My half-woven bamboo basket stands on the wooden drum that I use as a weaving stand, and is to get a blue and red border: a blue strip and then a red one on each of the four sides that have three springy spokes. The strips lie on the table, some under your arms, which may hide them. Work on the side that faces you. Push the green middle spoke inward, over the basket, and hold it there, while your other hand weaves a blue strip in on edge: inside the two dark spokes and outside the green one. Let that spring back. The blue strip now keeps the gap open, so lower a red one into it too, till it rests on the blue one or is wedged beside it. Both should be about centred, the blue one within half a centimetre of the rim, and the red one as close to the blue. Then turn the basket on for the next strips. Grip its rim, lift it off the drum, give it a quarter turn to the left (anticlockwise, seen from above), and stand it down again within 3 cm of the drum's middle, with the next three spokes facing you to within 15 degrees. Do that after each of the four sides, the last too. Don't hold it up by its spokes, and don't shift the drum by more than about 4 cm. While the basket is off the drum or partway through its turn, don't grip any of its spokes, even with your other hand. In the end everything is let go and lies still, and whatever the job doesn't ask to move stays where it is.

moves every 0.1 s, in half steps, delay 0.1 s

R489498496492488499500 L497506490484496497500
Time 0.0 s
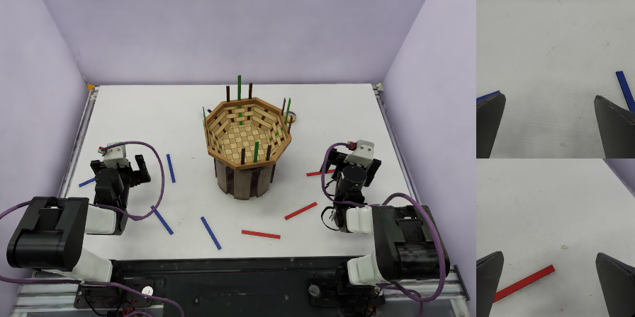C557 R584705387531516594595501468087 L415712386488523597599497513086

R477494492483474500500 L494512481470492496500
R456472480481458500500 L503506478460488492500
R442446471483448500500 L511496481456482491500
R418414456487434500500 L542516477443482487500
R400400440487424502500 L565536465429484486500
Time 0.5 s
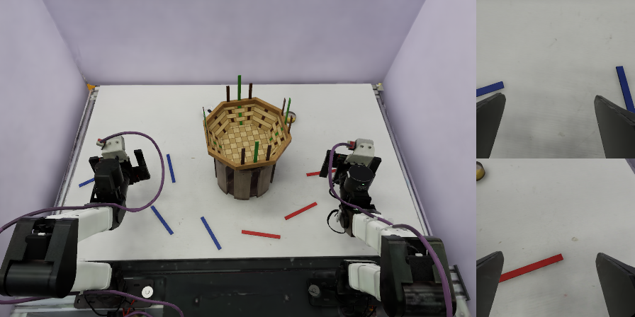C557 R578700383515522596599500484087 L416709385485536592598496518086

R389390423487416500500 L584544459421484485490
R385392411485414499500 L590546455416484486490
R384398407482414498487 L587548456415484487468
R384402402482414498487 L581548456419486491474
R388396402484416499461 L565542459430488495462
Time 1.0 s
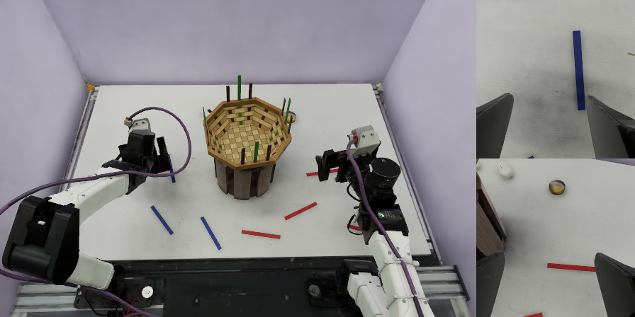C557 R560673371471520594596498529080 L435712385488570570597494522062

R393396401484418497470 L555536464440490496479
R399394408488424498460 L539534467453492496486
R402398415488428498469 L528532474461494497500
R410416430490436499460 L514532477471496498500
R416426443490444499475 L508528484477498498500
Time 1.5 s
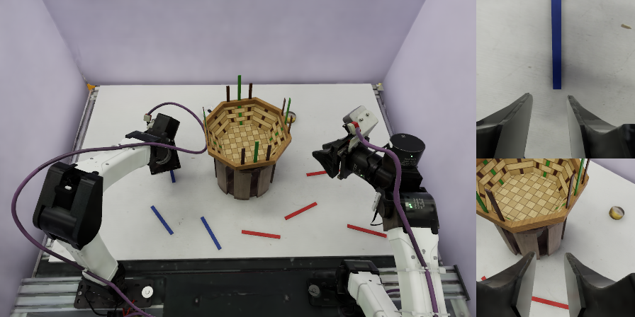C557 R543650357436524573575498567018 L444718383487588546596499527033

R428450462492458497490 L505518487485498499500
R436464478496466499500 L505506493492498499500
R447482488498476499500 L503498497
R459488496500482500500 L503496499
R473484497502488501500 L503496499
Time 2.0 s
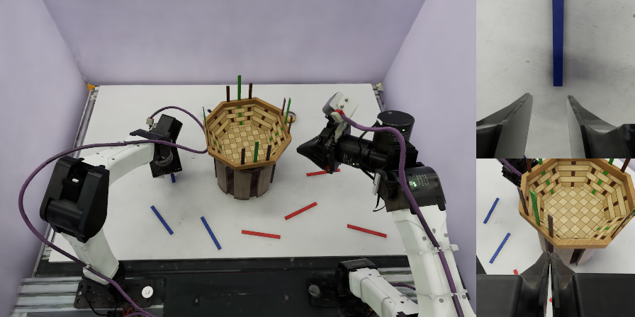C557 R530643353420528554556501583000 L445722382487590541596501528033

R487478500504494499500 L503496499
R494474500508498501500
R497474497508498501500 L501502496
R497478497506498500500 L499504496
R497478497506498500500 L501502496
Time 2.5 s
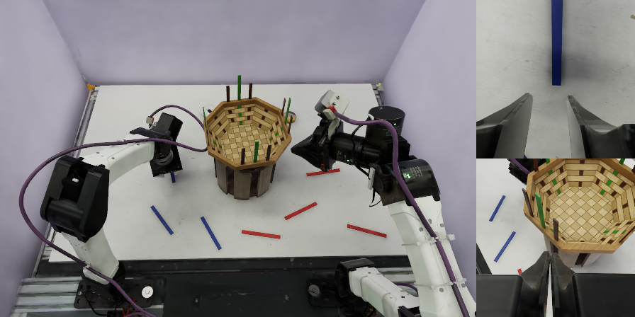C557 R528644353419529551554503584000 L445721382487591540596501529033

R497480497506498500500
R497490497
hold
hold
hold
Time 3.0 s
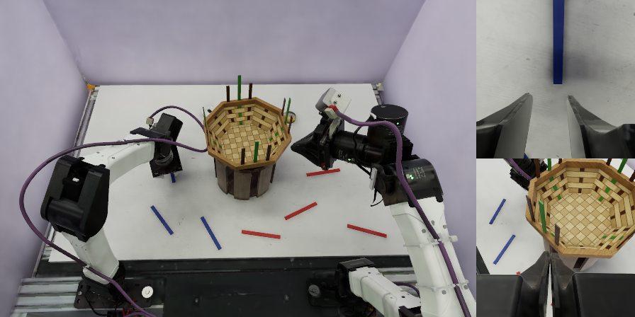C557 R528642353418527551553500585000 L445721381487591539596501529033

hold
L507514505
L512528508505500498500
L515544505
L514554503503500499500
L508552496
L503544499
L500532500
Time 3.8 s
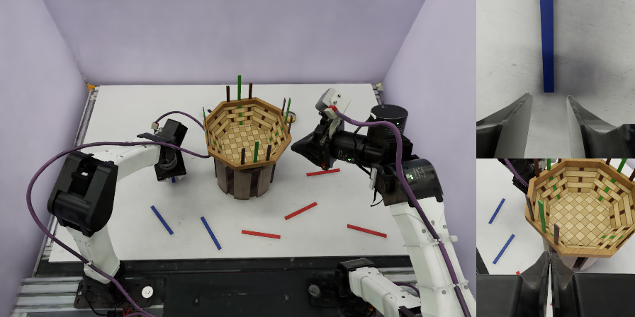C557 R528642353419528551553500585000 L447728381488591539596501528033

L500526500
L498524499
L497524497
L496522494
L496520494499500502500
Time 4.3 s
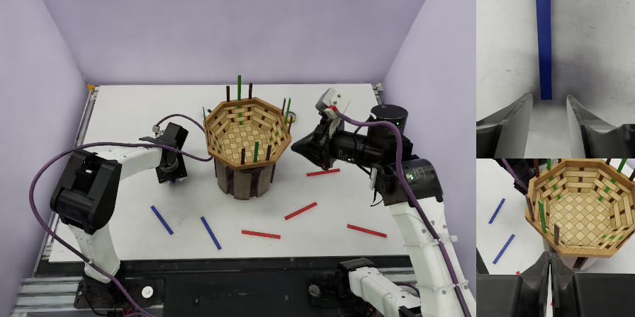C557 R528642353419528551553500585000 L448731382488591539596500528033

L496516494
L496512494
L496512494
L496512494
L496512494
L496512494
L496512494
L496512494
L496512494
L494512492
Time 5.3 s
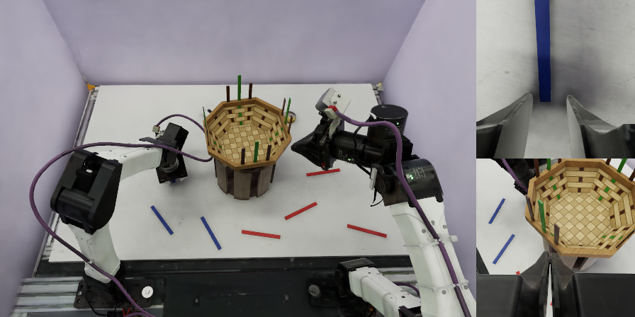C557 R528642353419528551553500585000 L448731382488591540596500528033

L494512492
L494512492
L494512492
L494512492
L494512492
L494516492
L494518492
L494518492
